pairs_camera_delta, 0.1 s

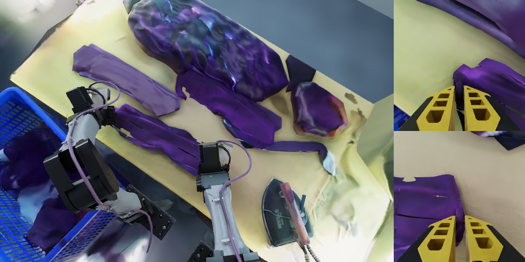R 64 123 854, 13 -7 99, 92 38 -10, 10. L -336 -66 904, -4 -18 98, 100 -5 4, 8. Camera 888, 0 -26 -96

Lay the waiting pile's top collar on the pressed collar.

R: position x=-2 y=+1 z=+1 rotation rx=+0.0 ry=-0.4 rz=+0.2 grip=+13 | L: position x=+0 y=-1 z=+0 rotation rx=+0.2 ry=-1.1 rz=+1.8 grip=+14
